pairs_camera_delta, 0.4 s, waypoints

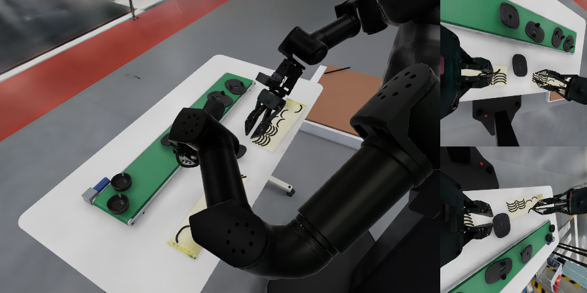R 107 -41 1042, -49 83 27, -65 -56 52, 19. L -2 61 914, 30 35 89, 87 29 -40, 4. Camera 799, 0 -70 -72

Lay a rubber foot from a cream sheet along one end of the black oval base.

R: position x=+100 y=-88 z=+91 rotation rx=+2.8 ry=-1.8 rz=-5.8 grip=+1 | L: position x=+42 y=-59 z=+52 rotation rx=-1.8 ry=+2.7 rz=-2.2 grip=-4
